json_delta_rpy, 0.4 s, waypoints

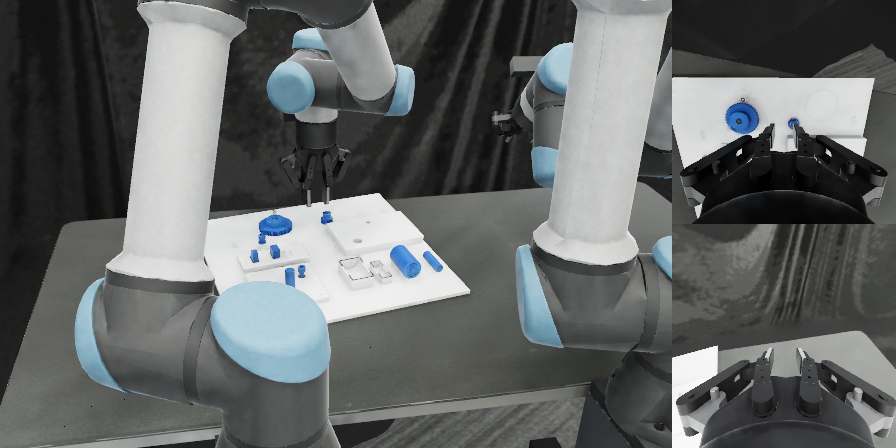R 520 -266 190, 75 -18 -64, -22 -97 1, 34. L 600 91 66, 0 0 -100, 14 -99 0, 28. Camera -603 313 661, 86 -19 -47, -21 -98 0

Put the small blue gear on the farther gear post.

{"right": {"position": {"x": -0.4, "y": -0.4, "z": 0.3}}, "left": {"position": {"x": 0.1, "y": -18.4, "z": -4.0}, "rotation": {"roll": 0.0, "pitch": -0.1, "yaw": -0.1}}}
